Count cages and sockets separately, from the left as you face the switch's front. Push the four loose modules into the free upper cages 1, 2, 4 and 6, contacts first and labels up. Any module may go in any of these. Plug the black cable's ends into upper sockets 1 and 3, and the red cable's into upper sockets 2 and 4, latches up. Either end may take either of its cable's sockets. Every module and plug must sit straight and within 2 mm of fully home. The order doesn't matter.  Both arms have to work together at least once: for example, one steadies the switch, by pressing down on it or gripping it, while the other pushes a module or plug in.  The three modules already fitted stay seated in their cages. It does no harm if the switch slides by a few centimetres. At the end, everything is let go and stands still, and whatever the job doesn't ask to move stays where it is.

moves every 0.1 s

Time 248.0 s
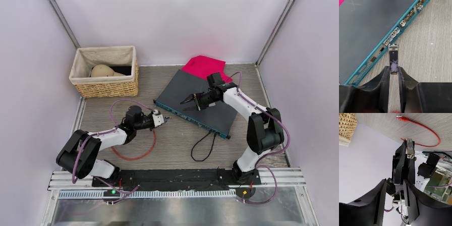C561 R510699374423563506528542414026 L492717367590528534523535409012

R465505488503486513500 L518443508521505474490
R480504492502491509500 L512452504516504482490
R493503495501496506500 L508460502512503488490
R497504496500497504500 L505472501508503492490
R499506495499498503500 L503480500505502495490
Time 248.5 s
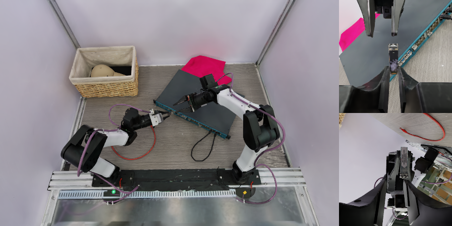C561 R503698372418557502531548418026 L495707369594508534528543414012

R499506495498498502500 L502484500504502496490
R500506495498498501500 L502487500503502497490
R500504498 L502489500502501498490
R500503499 L501491501
R500503499 L500493502
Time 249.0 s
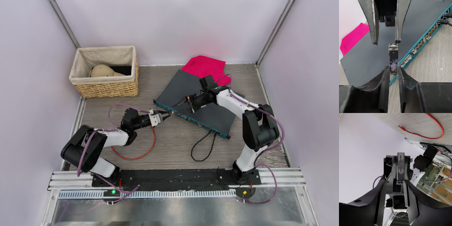C561 R503699371417555499532547418026 L496705368594505532527544414012

L500493502
L500495502
L500497502
L500498502
L500499503
